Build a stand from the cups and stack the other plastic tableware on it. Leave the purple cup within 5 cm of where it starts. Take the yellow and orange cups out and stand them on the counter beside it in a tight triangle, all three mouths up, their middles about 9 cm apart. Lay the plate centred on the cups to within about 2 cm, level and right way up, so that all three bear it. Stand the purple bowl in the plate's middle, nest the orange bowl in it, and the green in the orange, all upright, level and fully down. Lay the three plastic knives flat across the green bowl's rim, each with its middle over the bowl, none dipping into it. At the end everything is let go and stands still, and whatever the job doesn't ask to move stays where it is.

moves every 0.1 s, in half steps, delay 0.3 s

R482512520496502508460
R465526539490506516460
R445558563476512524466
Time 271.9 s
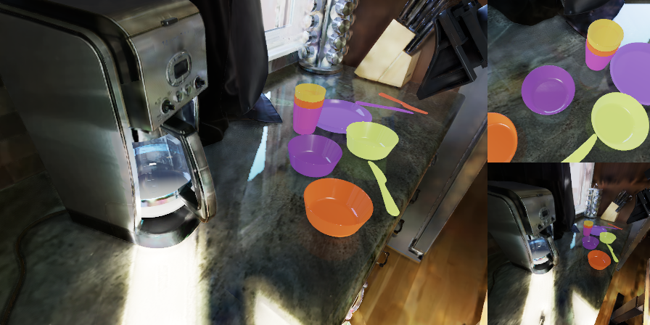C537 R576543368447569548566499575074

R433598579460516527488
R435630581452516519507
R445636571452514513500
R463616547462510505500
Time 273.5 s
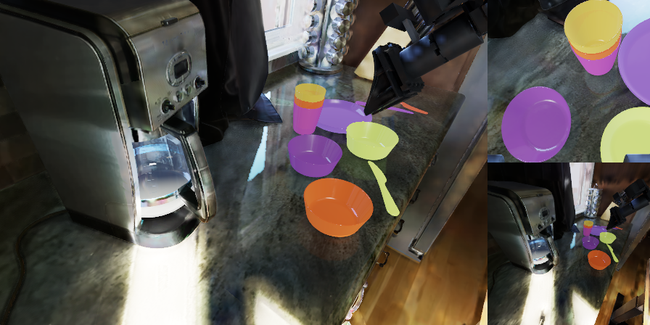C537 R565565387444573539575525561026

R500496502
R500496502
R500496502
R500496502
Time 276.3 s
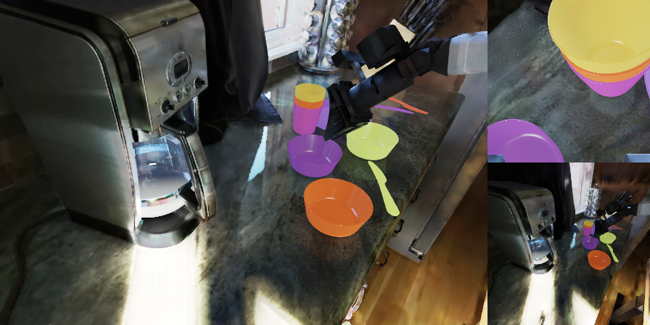C537 R551587397443573537574527562026

R504508498
R502506498
R502504498
hold
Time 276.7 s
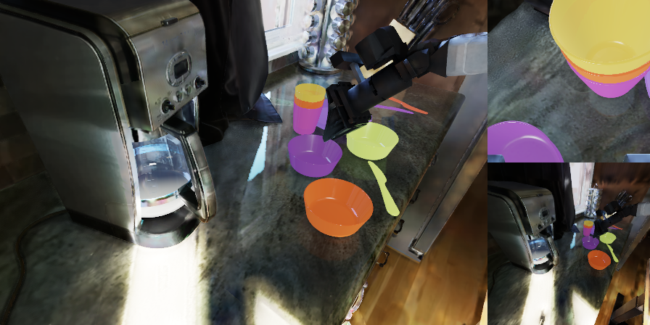C537 R551587398444574538575526561026

hold
hold
hold
R500498500500500502474
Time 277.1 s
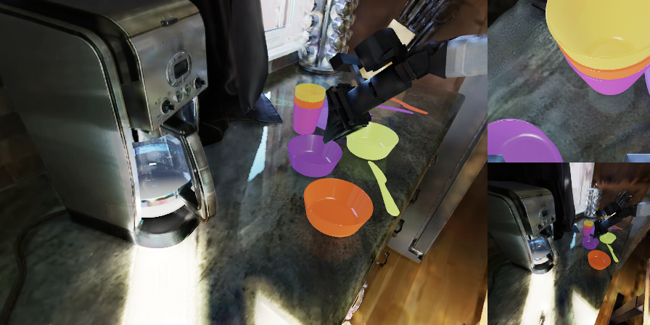C537 R551588397444574537575526561026

R500498500500500502474
R500498500500500502488
hold
R502496500
R502496500
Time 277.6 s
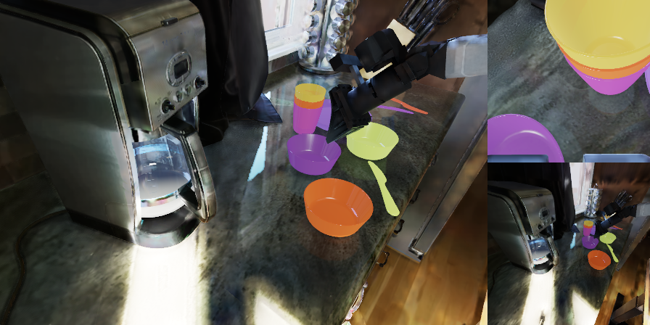C537 R551588397444574538575526561001

R502462496
R502426494502502502499
R498422488498502498499
R494422488496502496499
R488426488498502498499
R488440484498500498499
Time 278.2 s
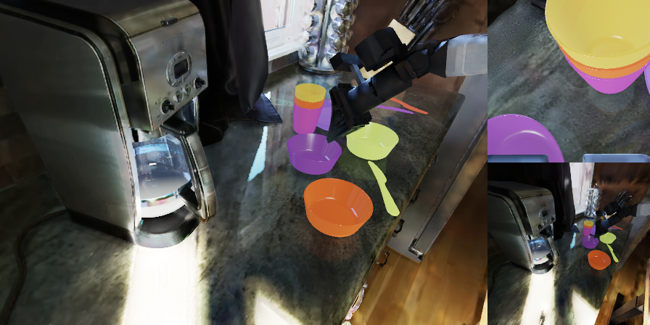C537 R551588397445575537575526561001

R494468484
R500486486496500496499
R504496490496500494499
R502496492496500496499
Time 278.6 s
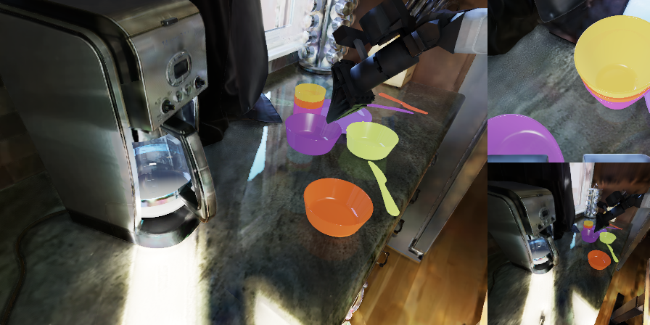C537 R548575397443572539575527561001

R502496494
R500494494
R500492496
R498490496
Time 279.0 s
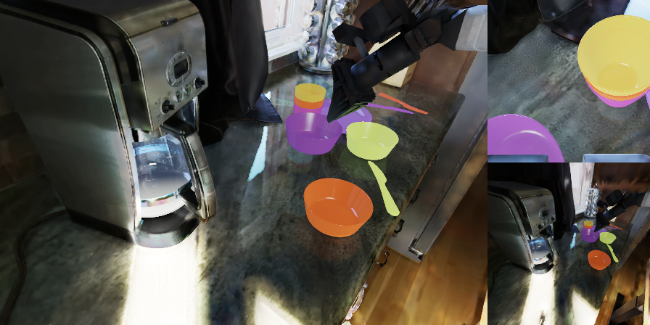C537 R549574397443573538575527561001

R498492498
hold
hold
hold
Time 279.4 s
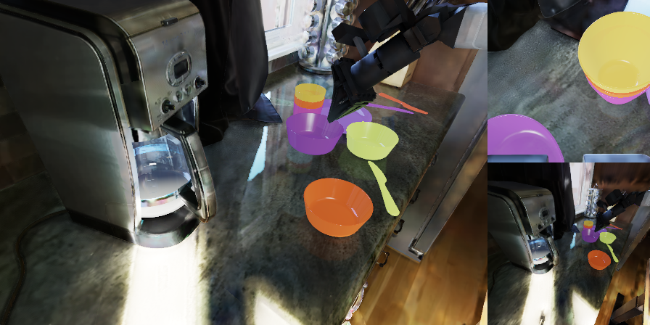C537 R549574396444574537575526560001

hold
R468502487504496502499
R436506471506492502499
R405510468510490504499
R390512474512488508499
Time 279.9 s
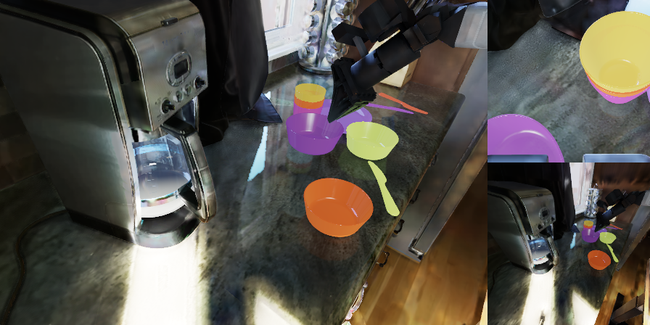C537 R549574396444574537575526560001

R396516482514490510499
R404518488514492510499
R426530489510494508499
R442540487506496506499
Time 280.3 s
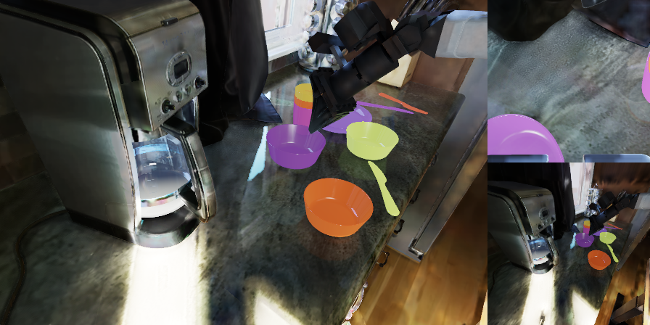C537 R535577387443575534571524567001

R468538493502498504499
R486536500502500502499
R498532504
R500528506
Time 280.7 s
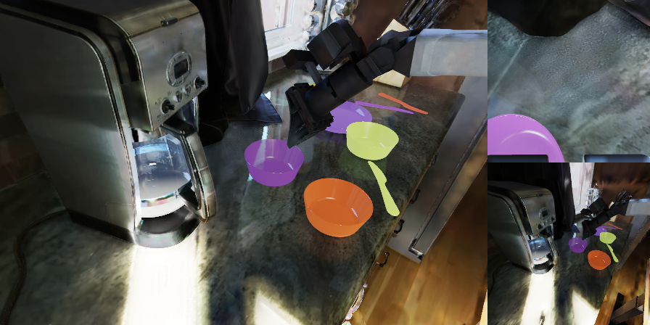C537 R525583383441574532567523570001

R498520506
R496516506
R496516506
R496516506
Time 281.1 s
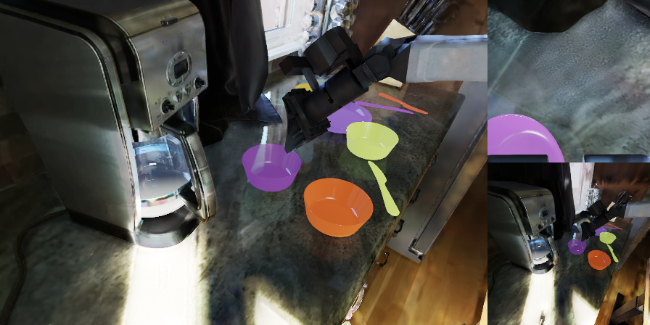C537 R525585382441574532567523570001

R498514504
R498508504
R498502504
hold
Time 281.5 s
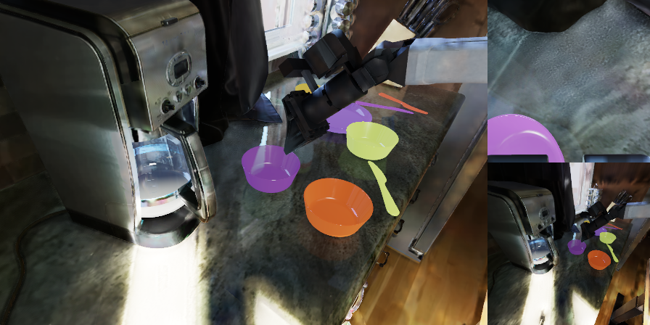C537 R524586382441574532567523570001

hold
hold
R504502500
hold
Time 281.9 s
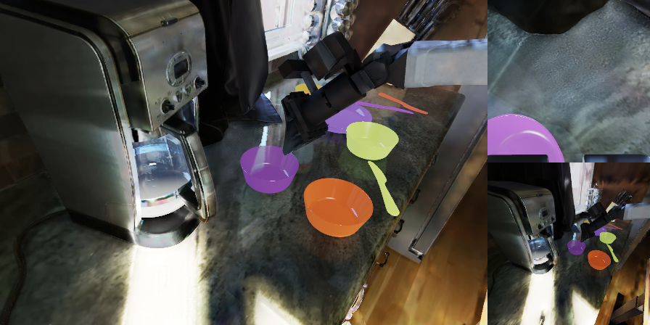C537 R524587383440573533567523571001

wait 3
R502482500500500502525
R504464500504500506525
R506452500504500508520
R508440498506498510500
R510422502508498514500
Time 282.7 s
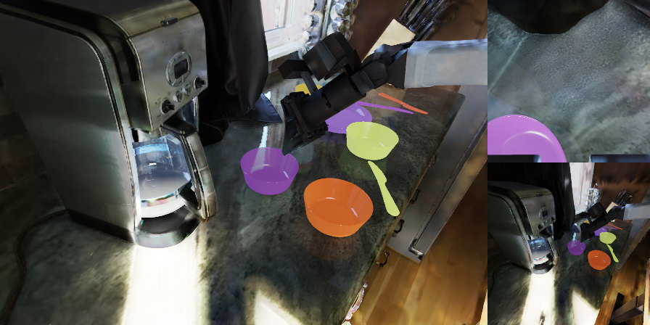C537 R524587383440573533567523571005

R516406504512498516500
R526384518520498518500
R534372529526498520500
R555360559546498517500
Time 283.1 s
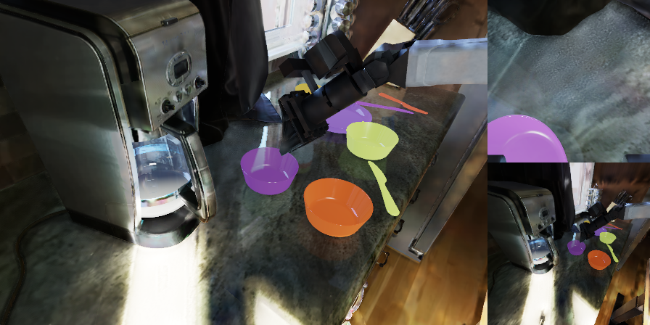C537 R524585383439572533567523571025

R569356581566498515500
R586364591578498513500
R592368595584500511500
R585386583572500509500
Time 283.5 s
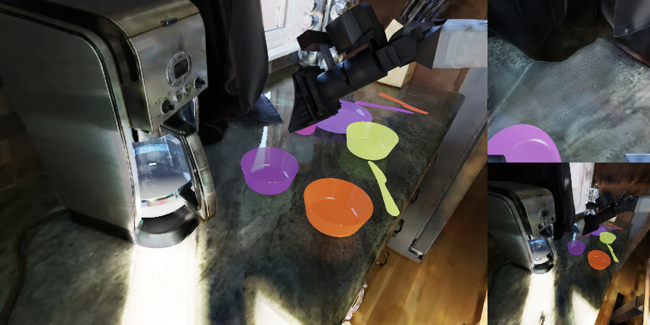C537 R529572387435564541565520573025

R575400569558500507500
R555430553538500503500
R543458537522500500500
R524470520514498500500
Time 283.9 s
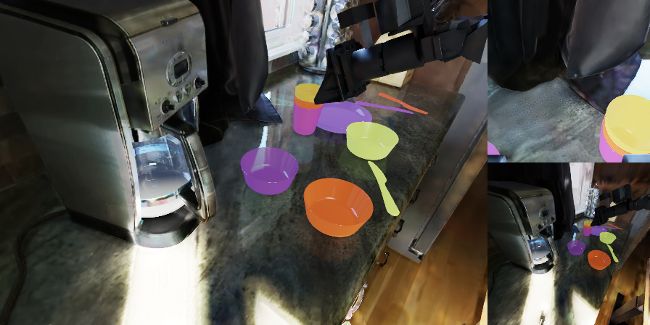C537 R542561400433546558565498576025

R514474508510498500500
R508472500508496500500
R506470498508496502500
R506470498506496502500
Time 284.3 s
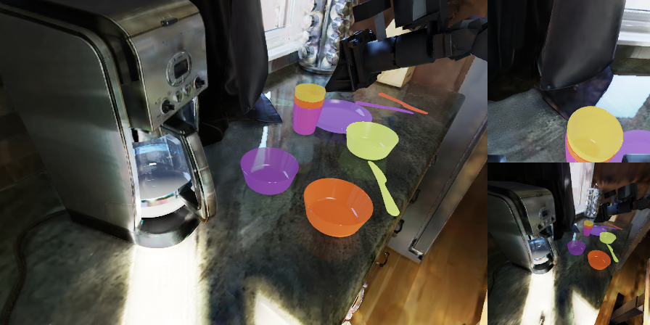C537 R548558406435541564567491574025

R506472498506496502500
R506472498506496502500
R504472498506498504500
R504474496504498504500
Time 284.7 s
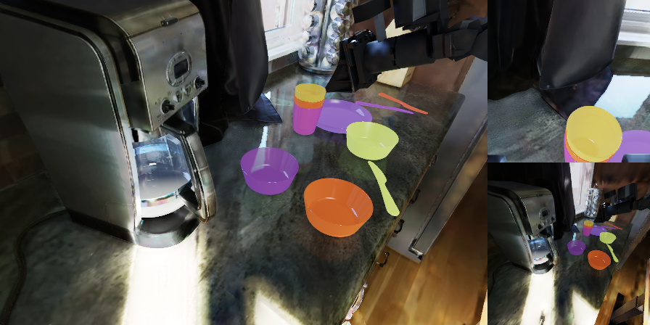C537 R548559406435541564567490574025

R500480496
R498490498
hold
hold
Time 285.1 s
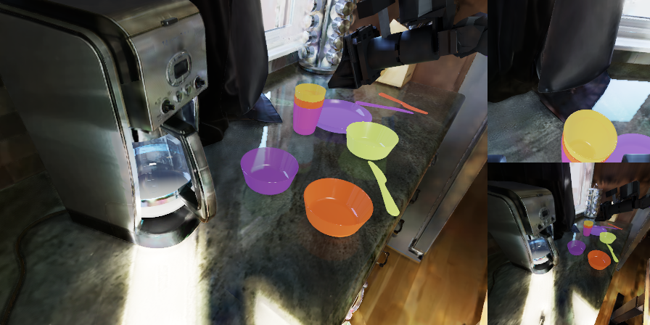C537 R549556406435540565566489574025

hold
R482494516502500504500
R467486533506500506500
R443498557506500506500
R423526575504500504500
R421558575500500502500
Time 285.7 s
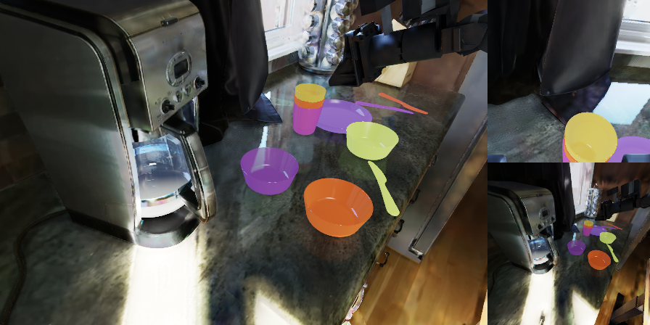C537 R549555406434538564566489574025

R429574567
R447570549
R457556539
R472560524498500498500
